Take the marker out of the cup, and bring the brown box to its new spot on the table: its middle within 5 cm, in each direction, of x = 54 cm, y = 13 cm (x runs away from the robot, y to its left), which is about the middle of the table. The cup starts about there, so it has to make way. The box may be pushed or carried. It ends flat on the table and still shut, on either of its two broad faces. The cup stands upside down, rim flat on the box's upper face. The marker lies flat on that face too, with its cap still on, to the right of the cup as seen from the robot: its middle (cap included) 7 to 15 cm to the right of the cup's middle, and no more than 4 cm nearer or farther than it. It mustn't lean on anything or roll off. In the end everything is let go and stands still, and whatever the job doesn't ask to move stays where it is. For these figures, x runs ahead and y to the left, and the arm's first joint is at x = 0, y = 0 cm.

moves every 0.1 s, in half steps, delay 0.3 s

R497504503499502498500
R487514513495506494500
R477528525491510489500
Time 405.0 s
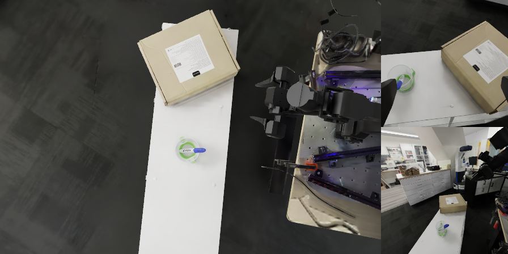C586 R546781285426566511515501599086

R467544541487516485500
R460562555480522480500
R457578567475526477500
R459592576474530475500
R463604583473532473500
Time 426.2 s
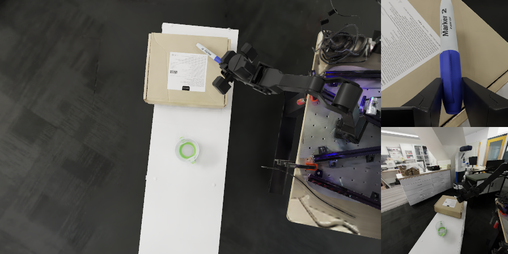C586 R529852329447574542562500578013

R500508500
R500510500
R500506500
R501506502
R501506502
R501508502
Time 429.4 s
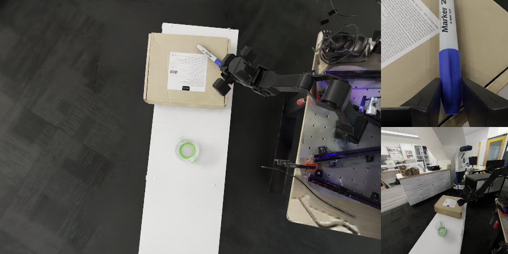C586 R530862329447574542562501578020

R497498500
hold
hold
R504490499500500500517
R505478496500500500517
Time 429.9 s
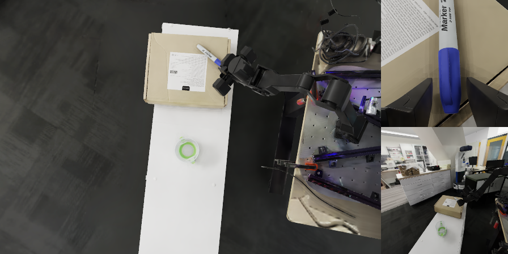C586 R530862329447574542562500578027

R505458488498500501492
R503444479497498503483
R500456479
R497468481
R497484490
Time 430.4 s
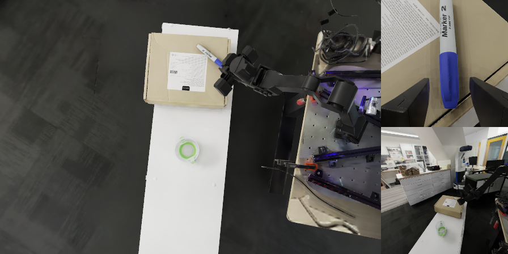C586 R531855327447574541562501578026

R497492497
hold
hold
hold
hold
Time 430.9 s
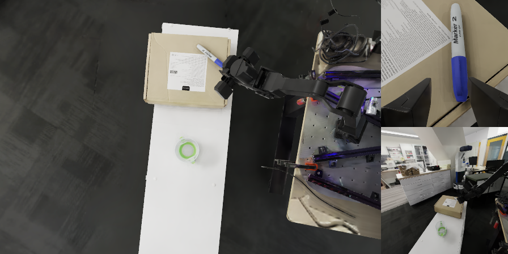C586 R530851324446574540562502579029

hold
R482504479497494500500
R439514415489474496500
R400526331480452488500
R391536265475438482500
R416538241475438477500
R451532267479446478500
R478520343488464486500
R496510436495486494500
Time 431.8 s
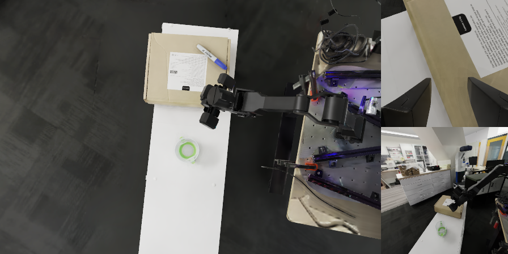C586 R510858282446584506528511595029

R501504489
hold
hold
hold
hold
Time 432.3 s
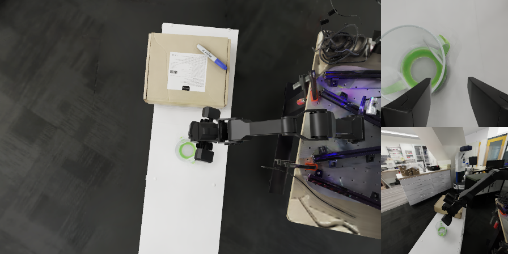C586 R508860263452587494515515598029

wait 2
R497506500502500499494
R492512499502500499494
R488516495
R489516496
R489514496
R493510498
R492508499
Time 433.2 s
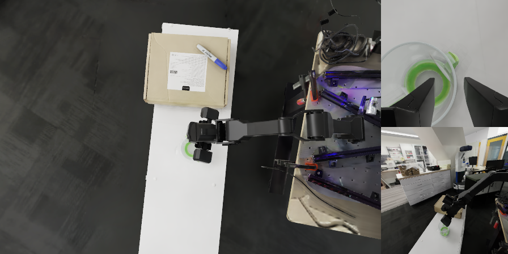C586 R506863263453588494515515598023

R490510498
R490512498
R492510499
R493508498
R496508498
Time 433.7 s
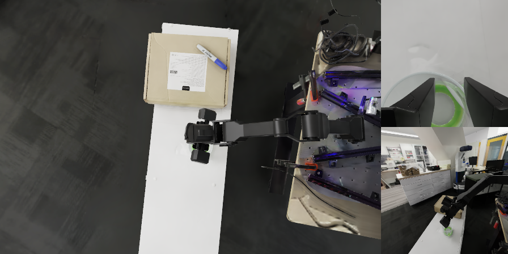C586 R505866262453588494515515598023

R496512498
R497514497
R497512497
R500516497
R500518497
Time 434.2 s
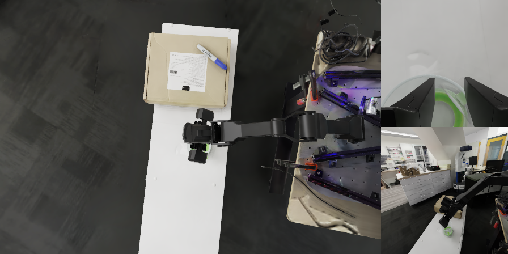C586 R502867263451587495515514598023

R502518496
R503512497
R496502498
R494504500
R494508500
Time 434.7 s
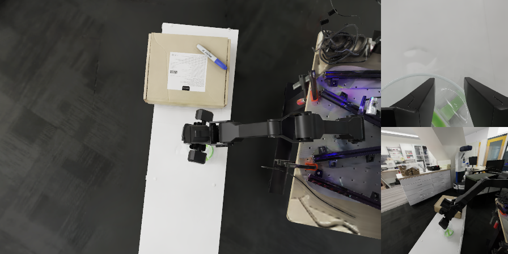C586 R502870262453588495515514598023

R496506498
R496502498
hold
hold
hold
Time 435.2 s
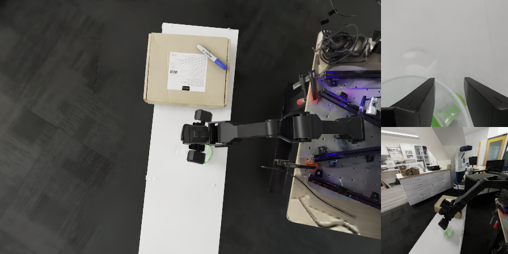C586 R502872262453588495515514598023

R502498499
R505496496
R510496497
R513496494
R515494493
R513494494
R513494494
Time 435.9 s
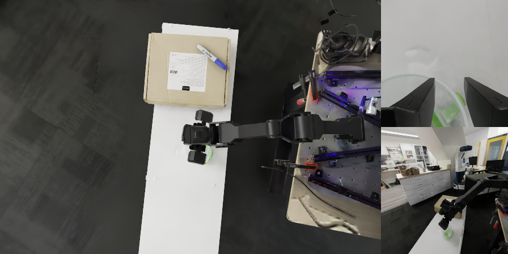C586 R503871261453588494515515598023

R515496493
R515496493
R516498494
R516490494
R515484496
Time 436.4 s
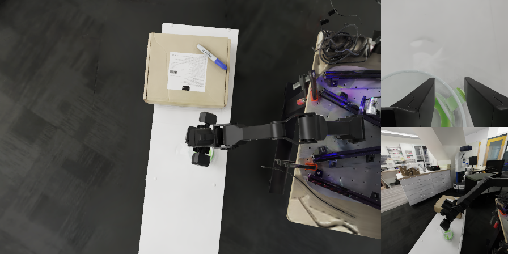C586 R506870259452588494515515598023

R516474497
R519470497499502498500
R523478499498504494506
R526488499496506493506
R525494502498508494500
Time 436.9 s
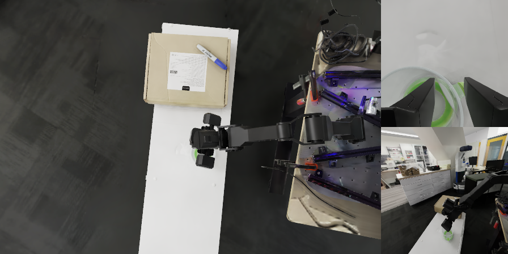C586 R510865258453588494515515598023

R523494502499506496500
R517494501499504496500
R517496499499504496500
R516496500499506496500
R517496501499504496500
